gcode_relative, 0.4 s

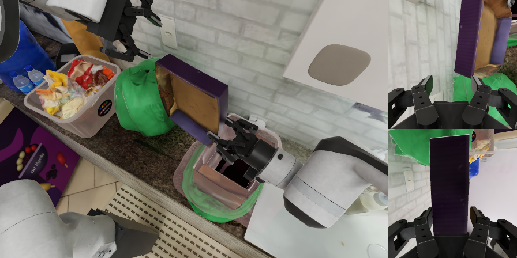R 435 57 353, 17 99 3, -99 17 0, 55. L 440 253 561, 64 -18 -75, -75 3 -66, 59. Camera 158 -13 793, 46 25 -85, 49 -87 1

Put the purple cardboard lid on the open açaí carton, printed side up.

T1 G91 G1 X-0.8 Y-39.5 Z-3.1 A-3.2 B-15.2 C0.7 S15.4
T2 G91 G1 X-1.3 Y32.8 Z-8.5 A-0.9 B12.0 C3.8 S59.7
